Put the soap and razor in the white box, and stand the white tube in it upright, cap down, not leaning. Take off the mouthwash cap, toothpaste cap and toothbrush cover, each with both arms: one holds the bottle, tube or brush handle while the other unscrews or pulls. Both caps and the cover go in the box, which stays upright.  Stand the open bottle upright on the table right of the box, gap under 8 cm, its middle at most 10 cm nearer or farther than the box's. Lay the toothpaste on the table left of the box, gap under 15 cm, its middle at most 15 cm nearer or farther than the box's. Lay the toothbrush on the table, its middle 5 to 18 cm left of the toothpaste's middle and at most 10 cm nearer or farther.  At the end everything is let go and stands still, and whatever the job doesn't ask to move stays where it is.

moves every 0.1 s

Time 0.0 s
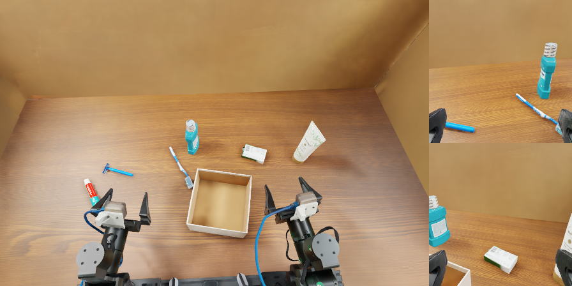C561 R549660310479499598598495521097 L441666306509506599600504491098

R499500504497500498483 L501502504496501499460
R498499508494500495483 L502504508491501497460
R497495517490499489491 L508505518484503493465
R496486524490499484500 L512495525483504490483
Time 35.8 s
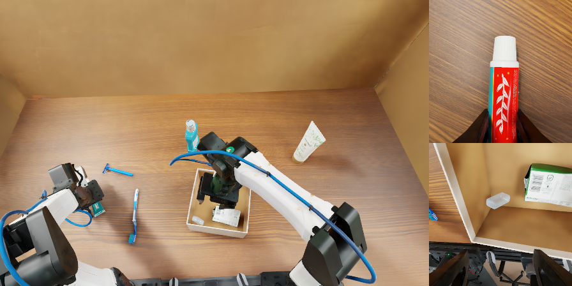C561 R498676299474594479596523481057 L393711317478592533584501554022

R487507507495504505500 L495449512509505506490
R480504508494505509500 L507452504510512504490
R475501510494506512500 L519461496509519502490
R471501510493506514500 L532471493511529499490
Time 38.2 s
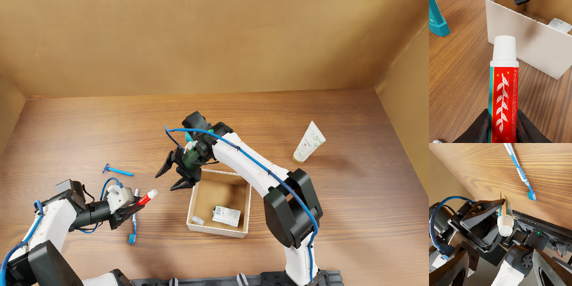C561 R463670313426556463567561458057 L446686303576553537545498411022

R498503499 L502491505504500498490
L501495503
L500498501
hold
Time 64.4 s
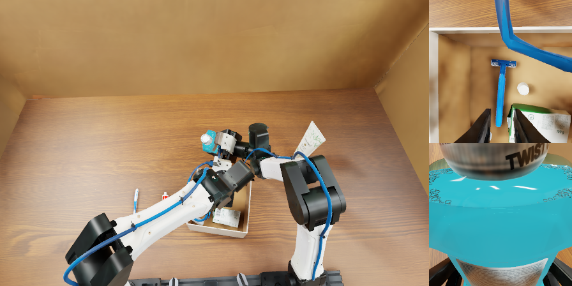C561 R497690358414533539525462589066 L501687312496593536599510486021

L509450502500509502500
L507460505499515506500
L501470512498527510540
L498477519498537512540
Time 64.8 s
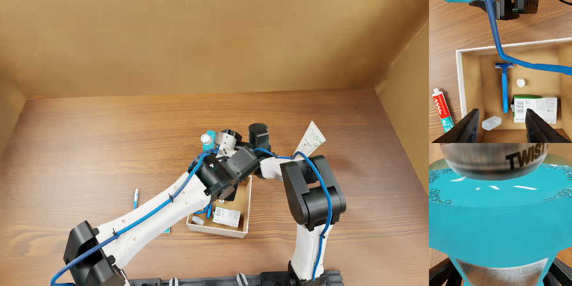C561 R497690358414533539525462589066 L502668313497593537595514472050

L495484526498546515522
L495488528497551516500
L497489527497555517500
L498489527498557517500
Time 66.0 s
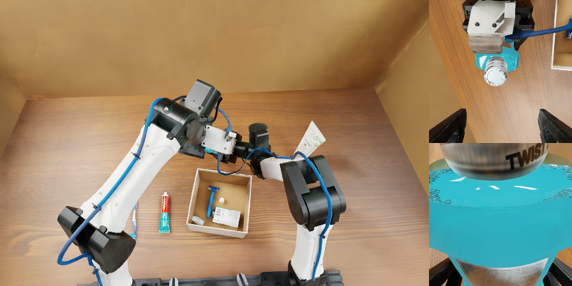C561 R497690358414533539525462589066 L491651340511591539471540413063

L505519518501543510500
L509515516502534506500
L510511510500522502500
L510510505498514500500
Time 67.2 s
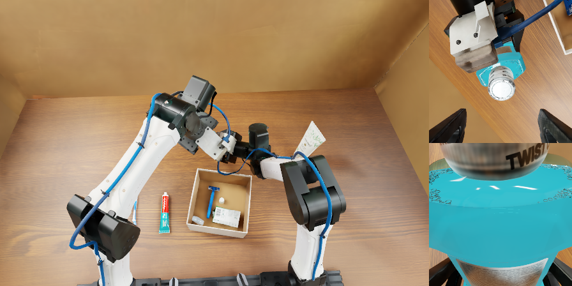C561 R497690358414533539525462589066 L492656345518592534440538430063

hold
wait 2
L498508498498500502500
L497515496497500503500
L497521498496500503500
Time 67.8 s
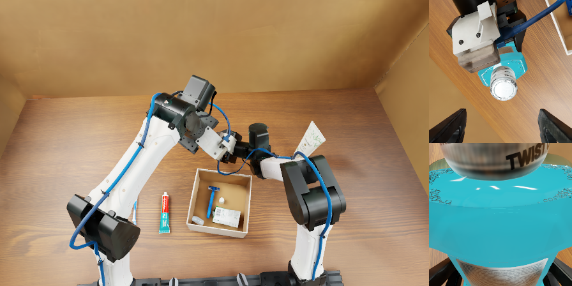C561 R497690358414533539525462589066 L492656345519592534440538430063

L497526499496500503500
L497528501496500503500
L498530501496500503500
L499528502497500502500
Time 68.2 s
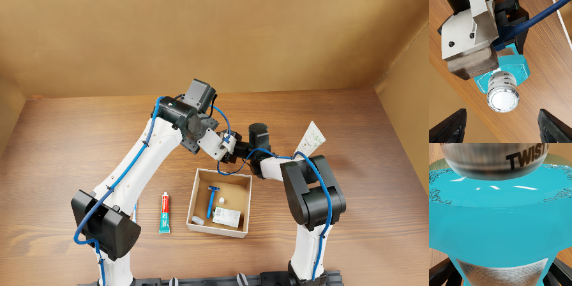C561 R497690358414533539525462589066 L493661347518592534440538430063

L500526502497500502500
L500521502498500502500
L501517502498500501500
L500514501
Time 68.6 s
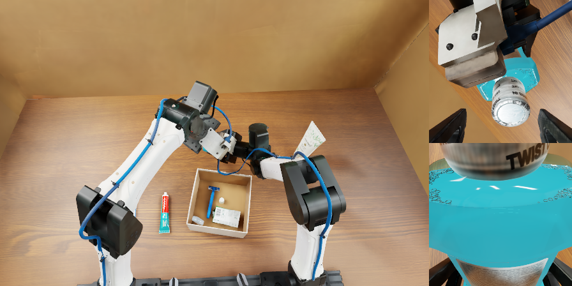C561 R497690358414533539525462589066 L494664350519591536440540430063

L500513500498500501500
L499511499
L499509497
L497510495498500502500
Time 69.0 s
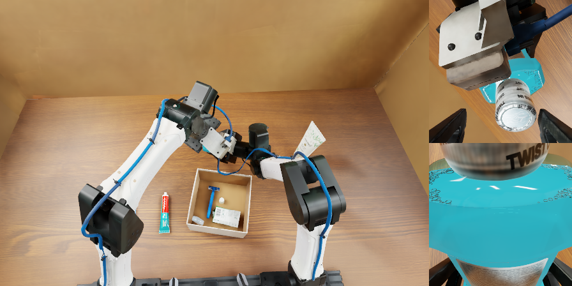C561 R497690358414533539525462589066 L495665351520591536441541431063

L497510495497500502500
L497510494497500502500
L497509494497500502500
L497509494497500502500
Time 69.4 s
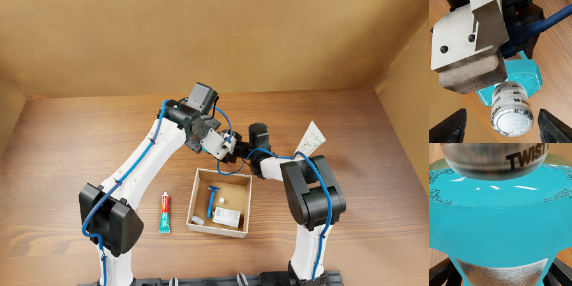C561 R497690358414533539525462589066 L495666351519591536440540430063

L498505496
L499502497
L499501498
hold
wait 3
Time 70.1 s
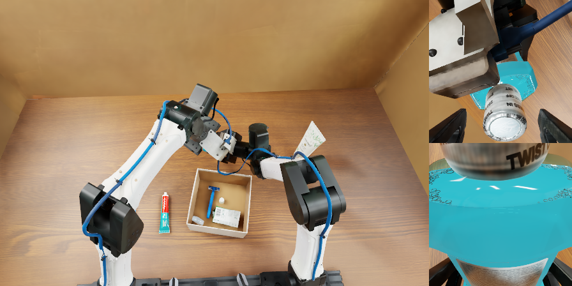C561 R497690358414533539525462589066 L494668350518592534440538430063

hold
L500499500500500500460
L500499500500500500460
L500499500501500500470
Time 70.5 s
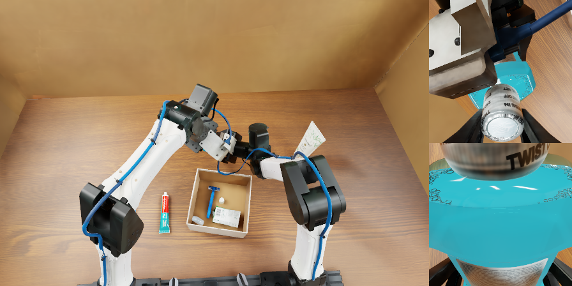C561 R497690358414533539525462589066 L494668350518592534440538429031

L501499501501500500482
L501499501501500500482
L500499501501500500482
L500499501496478492490
L500498501491457483490
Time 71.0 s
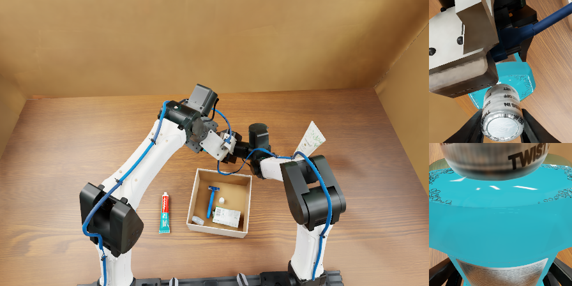C561 R497690358414533539526462589066 L494668350518592534446538425031

L500498501487438476490
L501498501485428472490
L501498501484423470490
L501497501483421469490
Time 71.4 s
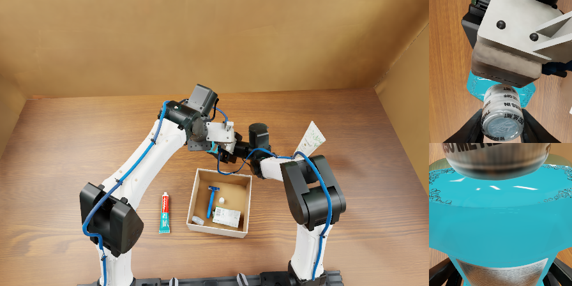C561 R497690358414533539526462589066 L494668349518592534513532406031

L501497502483421469490
L501497502483420469490
R499500498 L500496503483420469490
R499500498 L500496504483419469490
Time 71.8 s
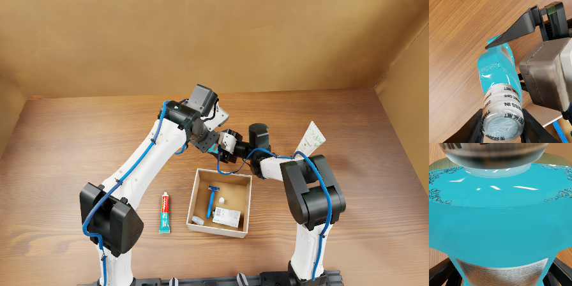C561 R498691359415534540527462589066 L495668349518593533580506441031

R499498497 L498493503488441477490
R498496497 L497489502493463486490
R498496497 L495486501497480493490
R498496497 L494482501500489496490
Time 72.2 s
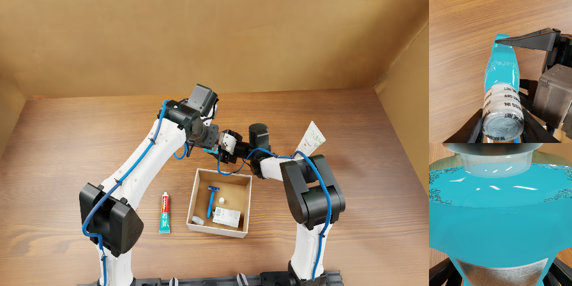C561 R498691358414534539526462589066 L495668348518593532596490474031

R500497499 L494480501501493497490
R501497501 L494477501502495498490
R501498501 L494474501503496498490
R501499502 L494473501504497498490
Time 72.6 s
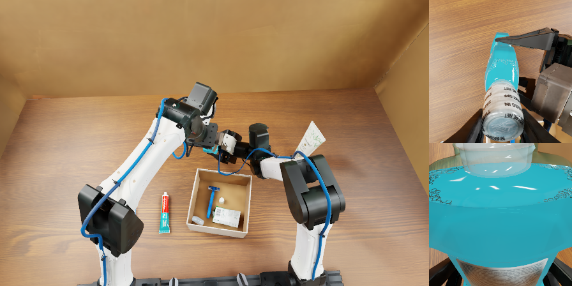C561 R497691358413533538525462589066 L494666346518594530597489477031

R502499502 L494476502504497498490
R502499502 L495478503504497498490
R501499502 L496479505505497498490
L497479505505497498490
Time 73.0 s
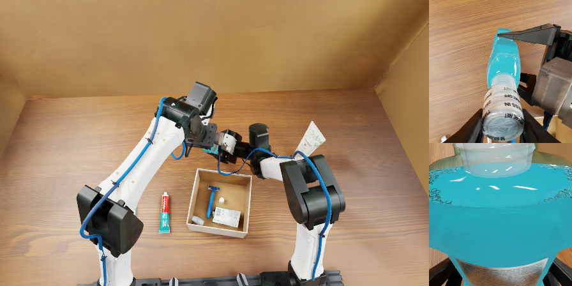C561 R497691358414533538525462589066 L494665345517594529597489477031

L497479506505497498490
L497479506505497498490
R500498500 L497483505505498498490
R500498499 L497489502503498499490
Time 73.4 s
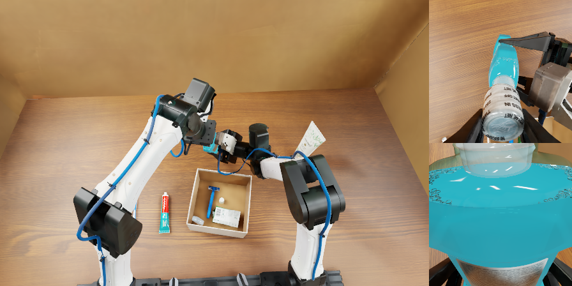C561 R498691358414533539526462589065 L493661347518593533597488479031

R500498499 L498494501
L499498501
hold
hold
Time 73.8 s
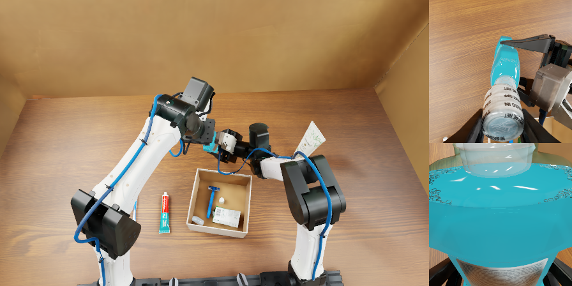C561 R498691358414533539526462589065 L493660347518592534597488480031

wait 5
R507499500498502501490 L501497499501501500490
R515498499497504501490 L501493499501502500490
R533493499495508503490 L502492491501508503490
R551490500494512504490 L503492484500514507490
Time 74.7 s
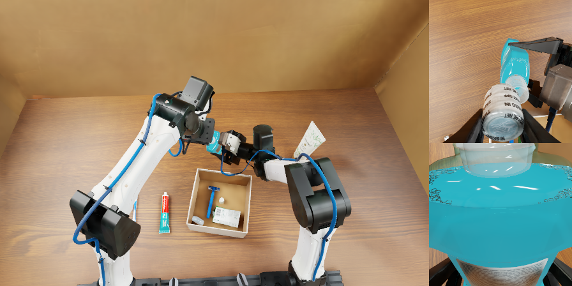C561 R503689357416533543531465588065 L492659346518593533597489478031

R566487500492517507490 L504504471497526514490
R572487498491519508490 L506515463495535519490
R567491488489518510490 L511526458493544522490
R563495480489516511490 L511534456491548523490
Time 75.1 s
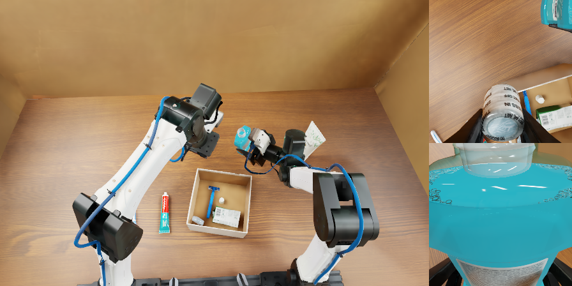C561 R528685357426532559553475581065 L493661336511597523586503450031

R550503464489513511490 L509535455490551524490
R541508452489511512490 L507533456489552523490
R531513440490508512490 L507531456488553522490
R527515435491507513490 L506533456487554522490
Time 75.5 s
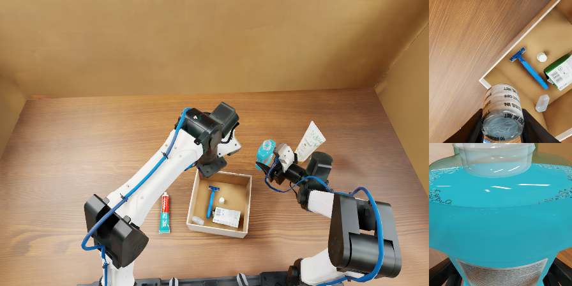C561 R544686341433531568568488572065 L496666322500599512551511415031

R520518440491504512490 L504535456485554522490
R515519446492502512490 L501537455483553522490
R506524460492499511490 L495537460484546519490
R499530469492498510490 L491537465485540516490
